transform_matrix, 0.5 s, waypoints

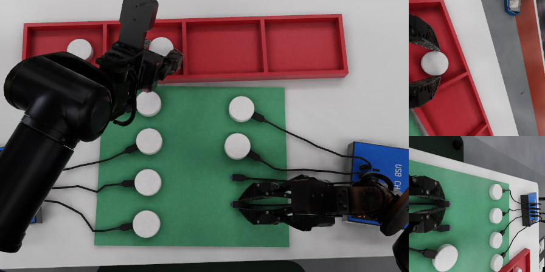R 350 -78 18, 1 74 -67, 100 -1 1, 12. L 654 87 27, 59 -20 -78, -33 -94 0, 48. Camera 298 4 842, 21 -1 -98, 1 -100 1
right matrix: 0.004 1.000 0.013 0.350 0.672 -0.013 0.741 -0.078 0.741 0.006 -0.672 0.018; gripper: 0.012
left matrix: 0.741 -0.328 0.587 0.654 -0.256 -0.945 -0.205 0.087 0.621 0.002 -0.783 0.027; gripper: 0.048

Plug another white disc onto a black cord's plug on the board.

right matrix: 0.003 1.000 0.011 0.349 0.673 -0.010 0.740 -0.078 0.740 0.005 -0.673 0.025; gripper: 0.000
left matrix: 0.742 -0.332 0.583 0.652 -0.259 -0.943 -0.208 0.088 0.619 0.003 -0.786 0.038; gripper: 0.034
